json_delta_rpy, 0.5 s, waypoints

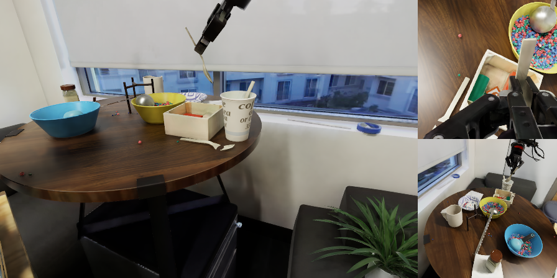R 549 -74 223, -27 53 -80, 73 66 19, 9. Camera 161 -481 246, 64 64 -42, 70 -71 -2

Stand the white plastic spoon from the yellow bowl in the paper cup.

{"arm": {"position": {"x": 34.1, "y": -68.1, "z": 5.7}, "rotation": {"roll": 4.3, "pitch": 17.4, "yaw": -24.0}, "grip": 0.00}}
